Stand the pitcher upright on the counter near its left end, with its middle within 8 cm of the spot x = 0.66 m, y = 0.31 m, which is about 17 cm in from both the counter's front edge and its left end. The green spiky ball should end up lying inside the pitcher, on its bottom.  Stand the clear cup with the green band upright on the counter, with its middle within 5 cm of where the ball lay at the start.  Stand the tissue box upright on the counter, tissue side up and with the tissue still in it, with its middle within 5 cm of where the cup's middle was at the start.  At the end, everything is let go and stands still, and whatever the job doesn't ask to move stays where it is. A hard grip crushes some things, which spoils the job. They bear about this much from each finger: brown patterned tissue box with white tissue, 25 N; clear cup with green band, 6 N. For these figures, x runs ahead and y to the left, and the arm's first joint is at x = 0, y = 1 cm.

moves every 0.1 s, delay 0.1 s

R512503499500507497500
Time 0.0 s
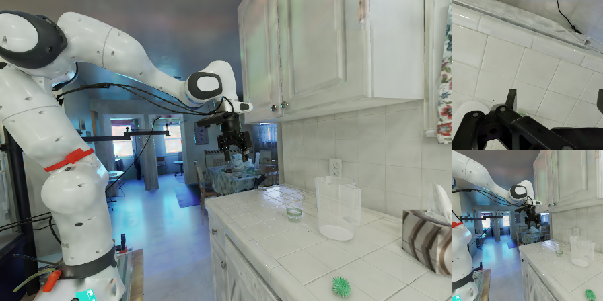C504 R509525415512599504434504575087e394442363

R525505499500514494500
R537508498500520491500
R543510497499523490500
R545511497499524489500
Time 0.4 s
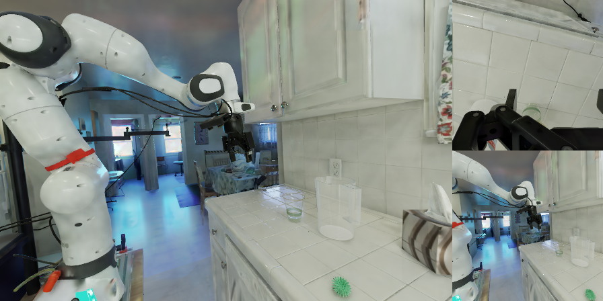C504 R516526415519598503447507585087e396442365

R546510498499524489500
R547508498500525489466
R548506499500525489466
R549505499500525489467
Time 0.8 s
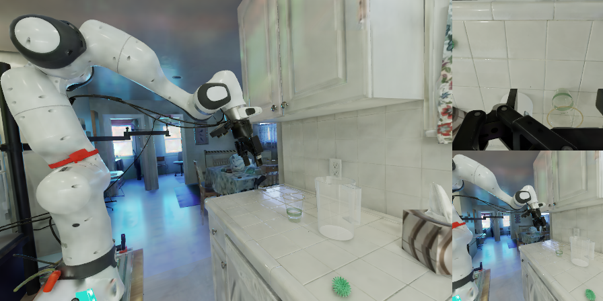C504 R528530414529596497470512595076e402442369

R550505500500525489477
R550505500500524489486
R551506500500524489495
R551506500500525489500
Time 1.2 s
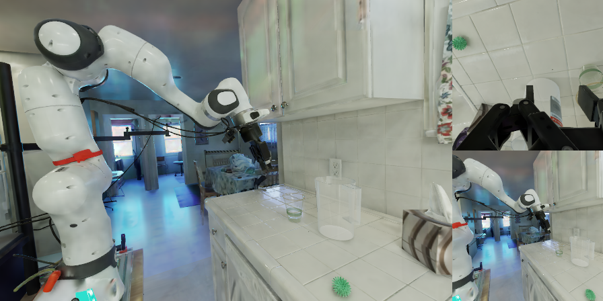C504 R540533413537592489495514599053e410442373

R552506500500525489500
R552506501501525489500
R553506501501524489500
R553506501501524489500
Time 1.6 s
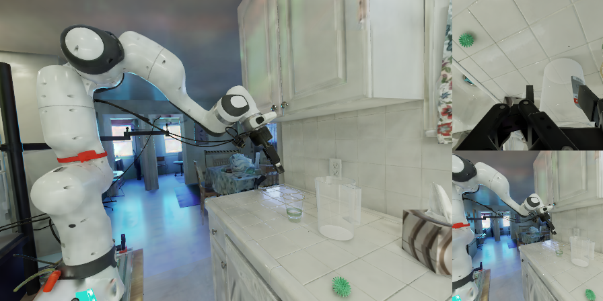C504 R552535412543588479521513597053e421444377

R552506500500525489500
R552506499500525490500
R551505499499526490500
R548504501499524490500
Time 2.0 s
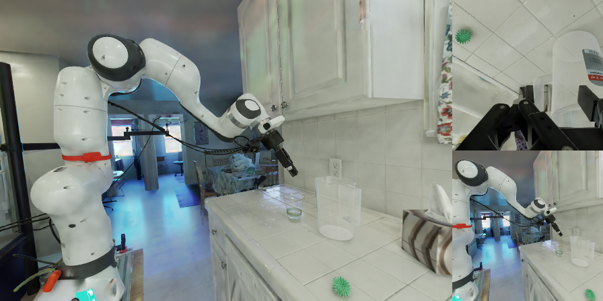C504 R565538411546584470545508589053e432448381

R544503502499522491500
R539502502499518492500
R529500500499513494500
R525498499498511495500
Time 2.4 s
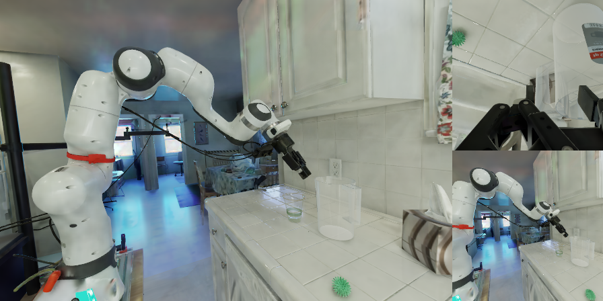C504 R575540412545581462560503580053e442453385

R521497498498510495500
R519496499498509496500
R518497500498508496500
R517497499498508496500
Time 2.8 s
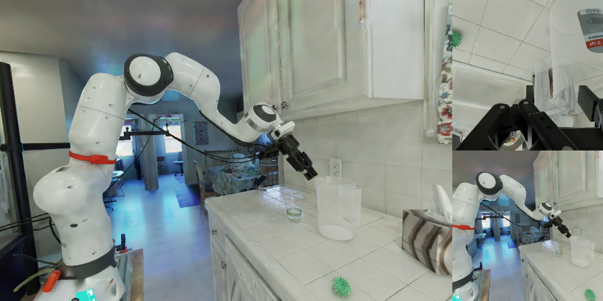C504 R579541411545579459567501575053e446456387

R517497499498508496500
R517498499498508497500
R514497499498506497500
R511496499497504498500
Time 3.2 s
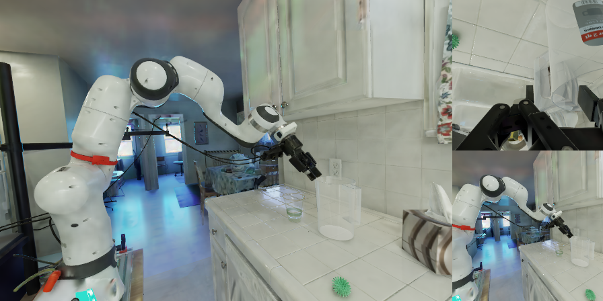C504 R582542411544578456571499570053e448458388

R508496499497503498500
R506495499497502499500
R505494499498502499500
R505494499498502499500
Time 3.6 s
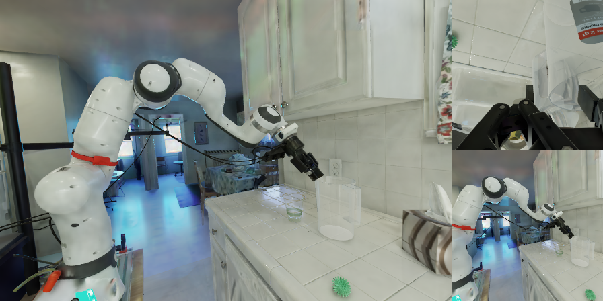C504 R583542411544578455572500570053e450460389

R504495499
R503498500
hold
hold
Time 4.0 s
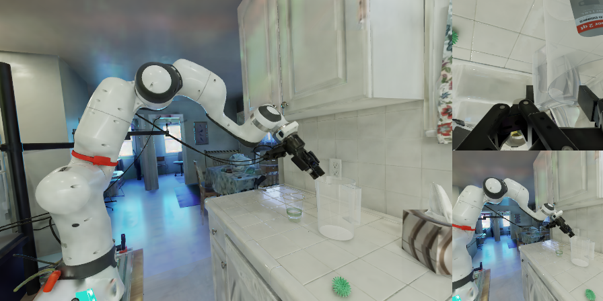C504 R584540411544577453573500569053e450460390

hold
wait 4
R504508493
R510517487500498500500
R514525482
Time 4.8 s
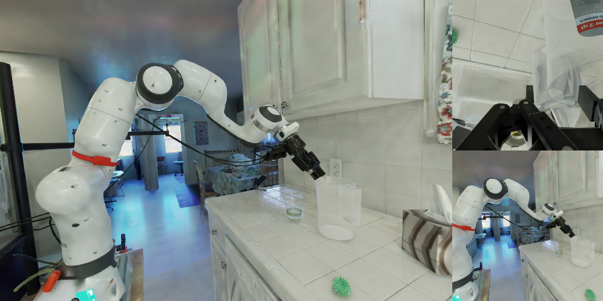C504 R585541410544577453573500568053e451461390

R517529482501497500500
R513524487501497500500
R511518491502497500500
R509513495502497500500
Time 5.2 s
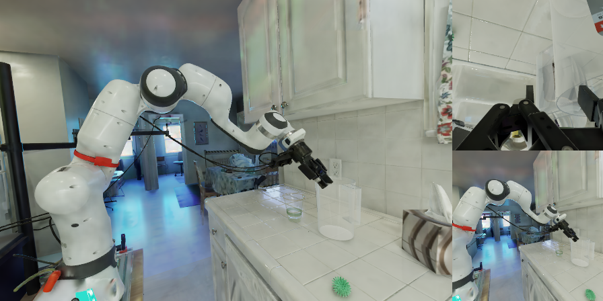C504 R588549405544576452573501569053e454463389

R507508498502498499500
R506506499
R505504500501498499460
R504503501501498499460
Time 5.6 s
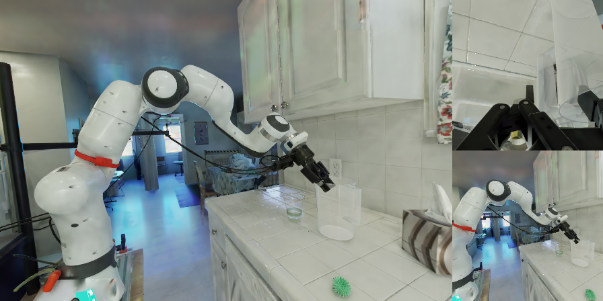C504 R589550404544576452573501569051e455464389

R504503501502498499460
R504503501502498500460
R503503500502499500467
R501502499501499500476
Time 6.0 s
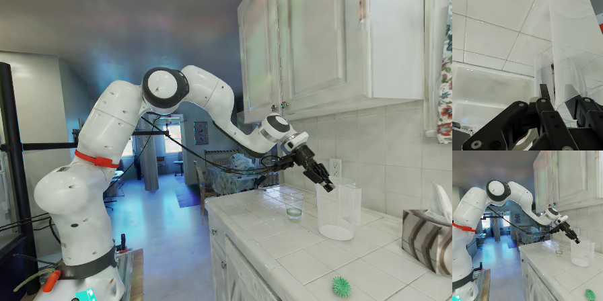C504 R590551404545576454572500570015e455464389

R500501500501499500485
R499501501500499501494
R498501501500499501494
R498501501500499501494
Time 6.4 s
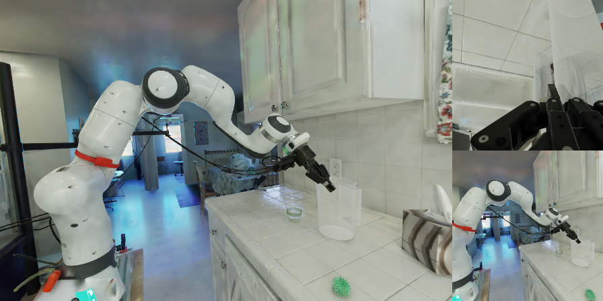C504 R591551404545576454572500570006e456464389

R498501501
R498501501
R498501501
R498501501
R498488501
R498475501
R498475501
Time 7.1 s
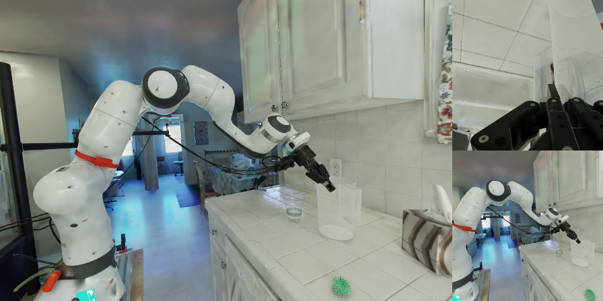C504 R591550404546577455570500571006e455464389

R498477499
R498482497
R497487496
R498491497
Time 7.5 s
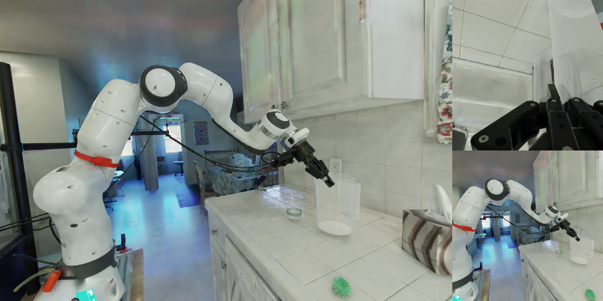C504 R590546404546577455570500571006e454463388

R499494498
R500497499
hold
hold
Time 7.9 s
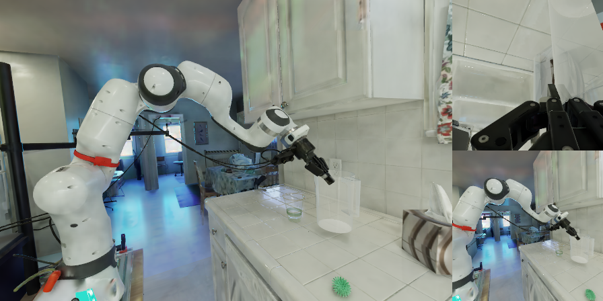C504 R590544404545577455571500570006e454462388

hold
R496497487504505497494
R491493474508510495494
R489491468509511494494
R484491460511513493494
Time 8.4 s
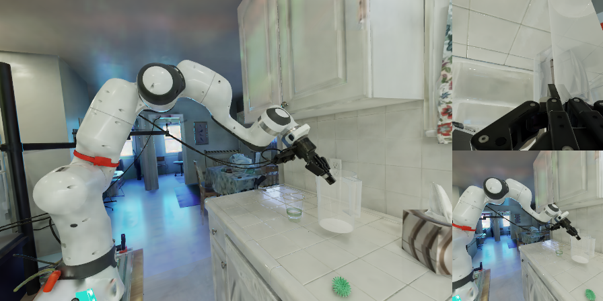C504 R590543399543578455575496566006e452461386

R480493458513513491494
R478497462513512492494
R475500460513513491494
R473502459514513491494
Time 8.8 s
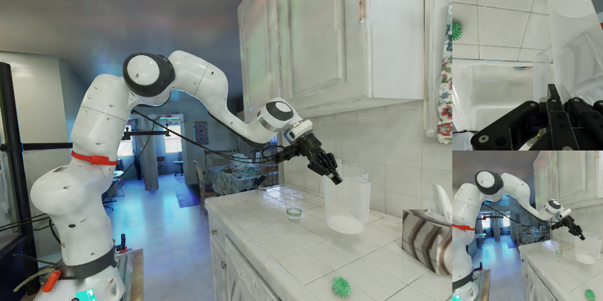C504 R587540387543579457582485555006e448456382

R474503462513513491494
R473504461513513491494
R473506460514514491494
R474506464513513491494
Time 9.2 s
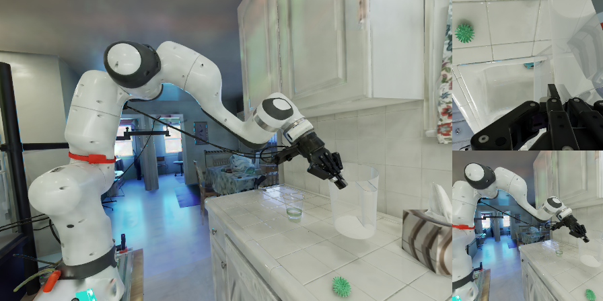C504 R582540374543580459587474541006e442452377

R475508462514513490494
R475509461514513490494
R477510465514512490494
R478511464514513490494
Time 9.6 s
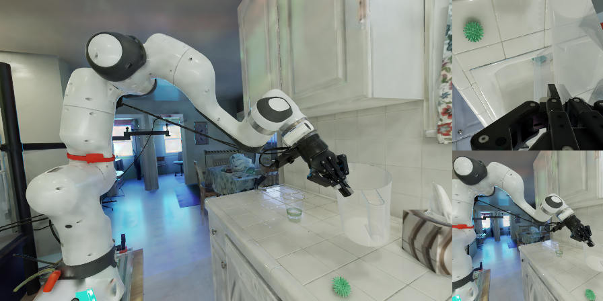C504 R577542361545581462589463527006e438450373

R479512463515514489494
R481511469514513490494
R483513467515513489494
R485514466515514489494
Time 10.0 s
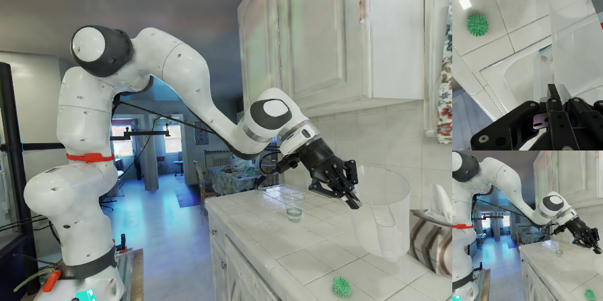C504 R574545349547581466588454511006e436448370

R488512474513512490494
R492515472514513489494
R496517471516514487494
R498515479514511490494
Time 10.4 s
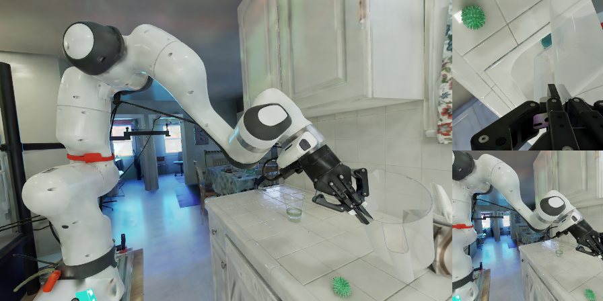C504 R572548339550581469584446494006e436449367

R504520476514513489494
R510523476516514488494
R520525476518516486494
R526527474519517485494
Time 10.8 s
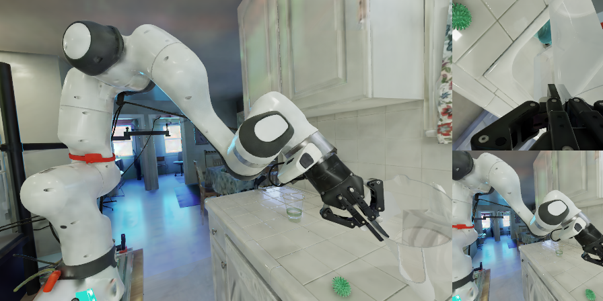C504 R573552330554580473576440476006e440451365

R537525478518517485494
R543521484517516485494
R542516491514513487494
R541512496512511489494
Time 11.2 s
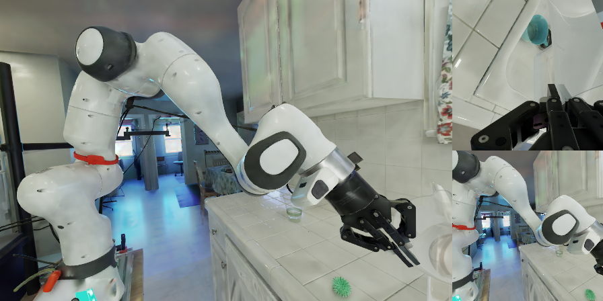C504 R581559323559577476564438455006e448456362

R537508499510509490494
R533505500508507491494
R528504500507506492494
R524504499506505493494
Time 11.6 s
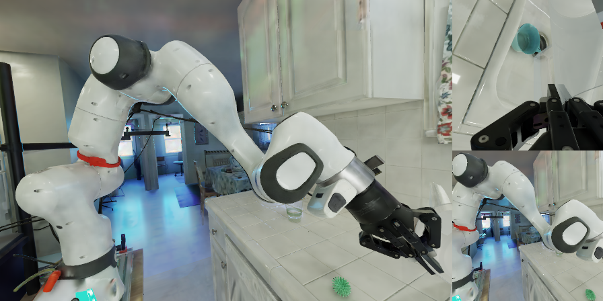C504 R588561323561576477558438447006e454460361

R521503499506505494494
R519503499505505494494
R518502499505505494494
R517503500505504494494
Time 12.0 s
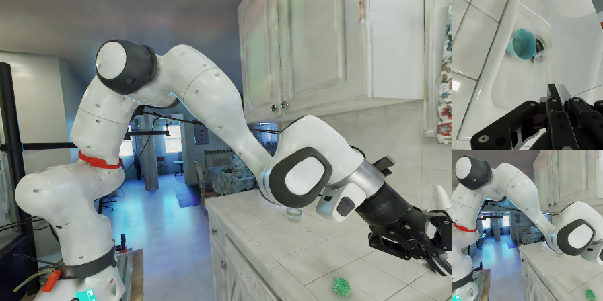C504 R592562323562575478554438443006e457463361

R516503501505504494494
R513502501504503495494
R510501500503502495494
R508501500503502496494
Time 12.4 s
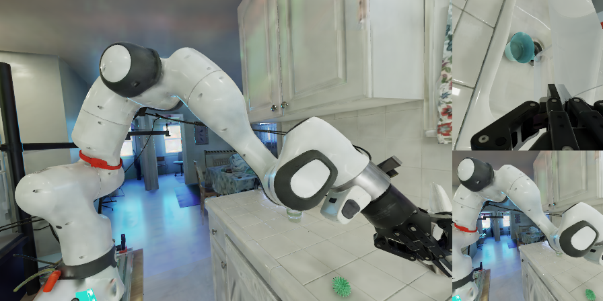C504 R594562323563575478553438441006e458464360

R507500500503502496494
R506500500503502496494
R506500500502502496494
R505501500502501497494
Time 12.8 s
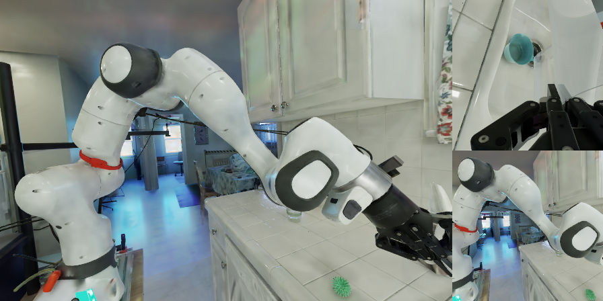C504 R595562323564574478551438440006e459465360

R504502500
R502501499
hold
hold
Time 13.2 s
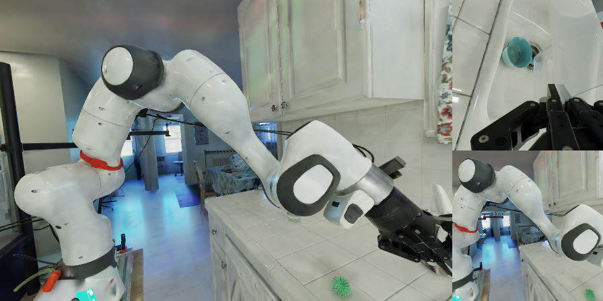C504 R596563323565573479549438439006e460466359

hold
hold
hold
hold
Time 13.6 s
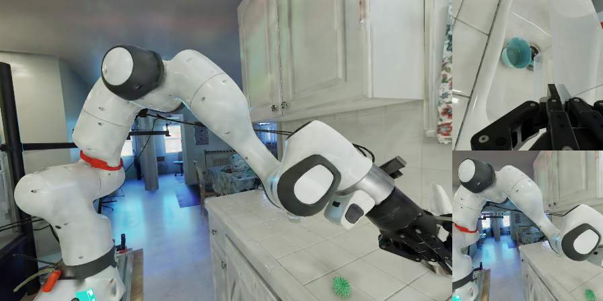C504 R597562323565573479549438439006e460466359

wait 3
R512502507
R525504514
R537507520
R535509518
R538511520
R539511520
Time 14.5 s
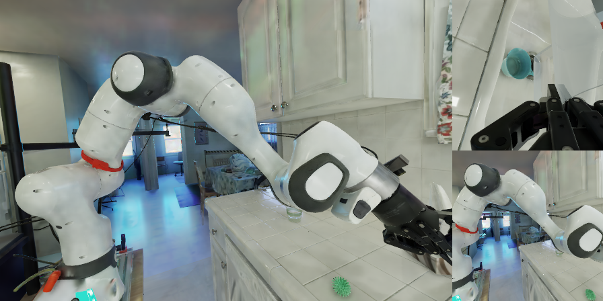C504 R605563329566573480550438440006e464470361

R530509520
R521506522
R517504525
R517502527
